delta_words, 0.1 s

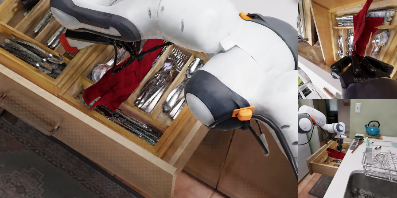R -29 1110 794, 41 89 -21, -75 46 48, 10. Camera 1027, 0 86 52, 100 0 0

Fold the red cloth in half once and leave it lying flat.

R right 1 down 1 near 1 tipaway 0 close 10
